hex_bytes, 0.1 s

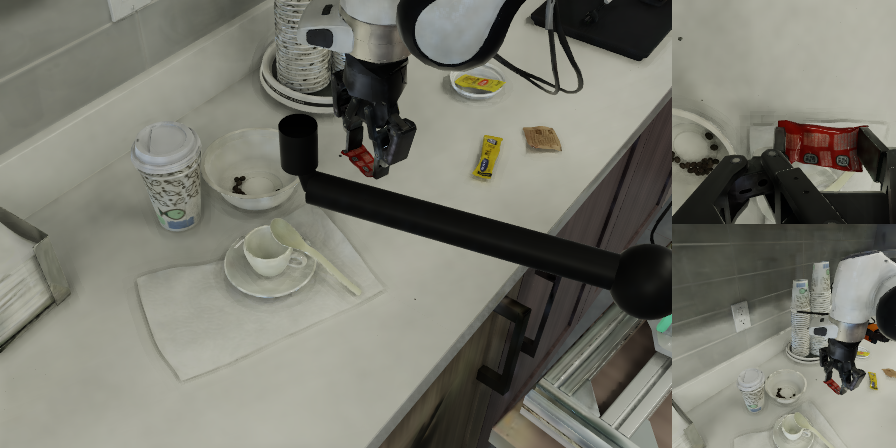R 42 631 740, -3 100 2, 56 3 -83, 57. Camera 764, 0 71 70, 100 0 0

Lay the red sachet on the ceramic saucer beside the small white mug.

7498007F57FE7FE7E6CFD
